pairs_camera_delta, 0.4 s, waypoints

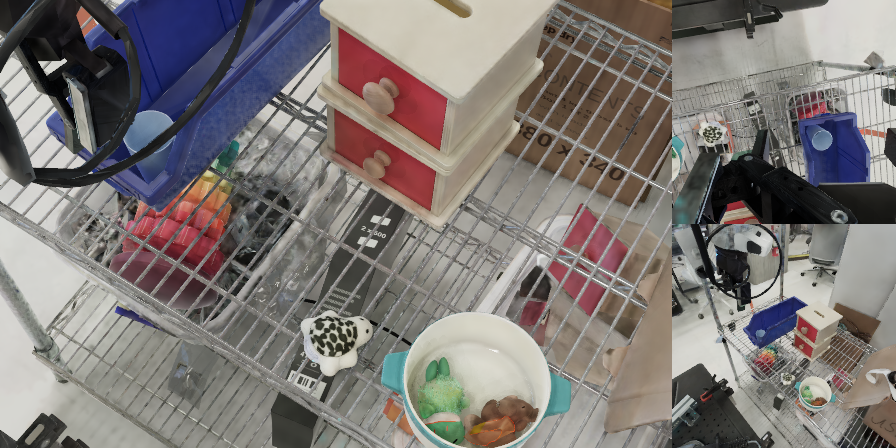R -187 -81 654, -19 41 89, -72 -68 16, 89. Camera 910, 0 -48 -88

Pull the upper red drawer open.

position x=+133 y=-34 z=+149 rotation rx=+12.5 ry=+13.2 rz=-4.8
